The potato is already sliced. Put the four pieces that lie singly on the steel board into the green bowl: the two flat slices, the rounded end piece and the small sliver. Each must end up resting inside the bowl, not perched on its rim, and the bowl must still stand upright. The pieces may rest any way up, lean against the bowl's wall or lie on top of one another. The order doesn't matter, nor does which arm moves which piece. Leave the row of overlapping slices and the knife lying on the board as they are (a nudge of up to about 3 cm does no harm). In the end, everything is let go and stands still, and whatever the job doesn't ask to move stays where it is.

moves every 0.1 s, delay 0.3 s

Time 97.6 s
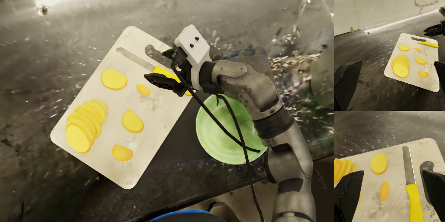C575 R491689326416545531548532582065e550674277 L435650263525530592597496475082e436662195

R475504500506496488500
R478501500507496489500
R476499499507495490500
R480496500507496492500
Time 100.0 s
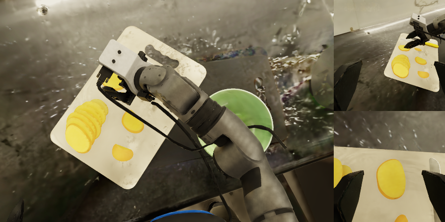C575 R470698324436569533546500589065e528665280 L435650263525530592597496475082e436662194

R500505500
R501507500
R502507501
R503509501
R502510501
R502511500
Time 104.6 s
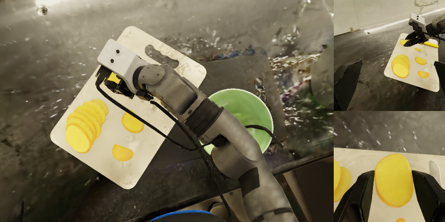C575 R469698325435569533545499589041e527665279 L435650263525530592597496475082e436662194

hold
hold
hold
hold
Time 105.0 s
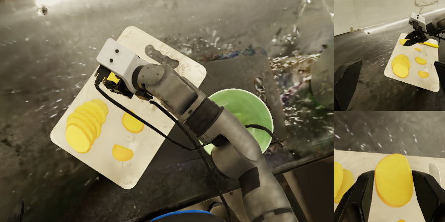C575 R469697325435568533545500589041e527664280 L435650263525530592597496475082e436662194

R506495499499498501490
R512490498498496502490
R521485493497492502490
R525487488496490501490
R529486483496489499490
R529486479495489498490
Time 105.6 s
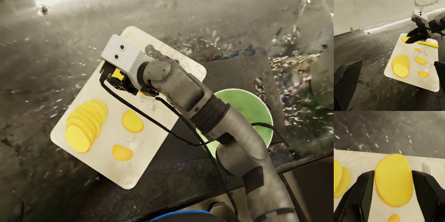C575 R472694326433567531543500590041e530664280 L435650263525530592597496475082e436662194

R530485477495490497490
R530485477495490497490
R521490482496493498490
R523487482497494497490
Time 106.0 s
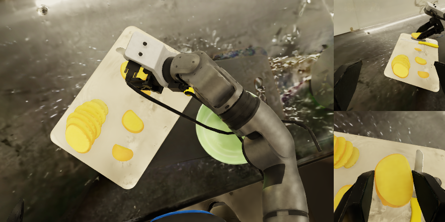C575 R483687322431569522532503595041e541662282 L435650263525530592597496475082e436662194

R526481479498493497490
R534473478500494496490
R532471476501494496490
R531471475502495496490
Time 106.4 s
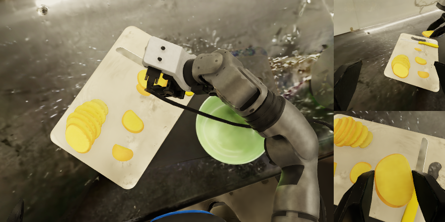C575 R492682316432572513524505597041e549658282 L435650263525530592597496475082e436662194

R532472476503496495490
R531476477504497494490
R532480478504498493490
R521489486502499495490
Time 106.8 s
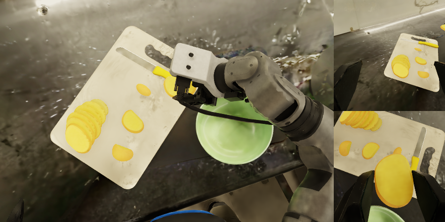C575 R504672309436576511517500598041e560651278 L435650263525530592597496475082e436662194

R523502489502500492490
R528514490501501488490
R526514493501503489490
R520524497498502489490
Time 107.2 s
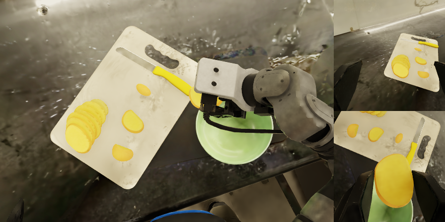C575 R514665303442580514514493599041e567644273 L435650263525530592597496475082e436662194

R518533499496502489490e506502494
R521540500495503487490e506504494
R514528500496502492490
R511530497495501493490
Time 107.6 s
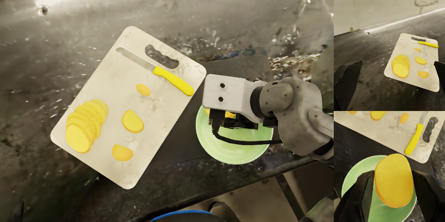C575 R521671299453587514511490599041e571643270 L435650263525530592597496475082e436662194

R511532496494501493490
R512534496494501493490
R510529498496500494490
R508518501498501496490
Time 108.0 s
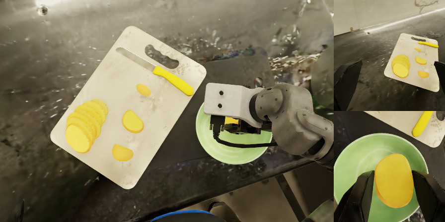C575 R526681298464593510511493599041e572644269 L435650263525530592597496475082e436662194

R506515500498501497490
R506514500498501497490
R506515499498501497490
R505513499498501498490
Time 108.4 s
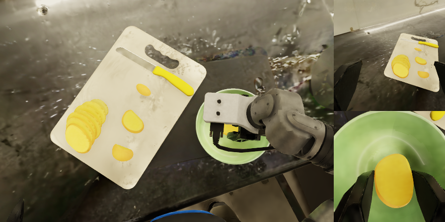C575 R528690296470595505509498600041e572647269 L435650263525530592597496475082e436662194

R505511500498501498490
R504510501
R504509501499501498490
R504509500
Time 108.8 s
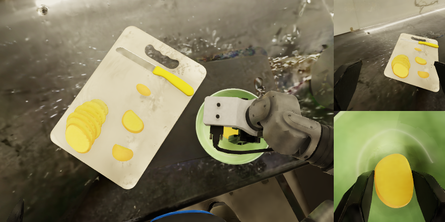C575 R530694295473596502509500600041e572648270 L435650263525530592597496475082e436662194

R504509500499501498490
R504507501
R504504502499502499514
R503503503500502500514
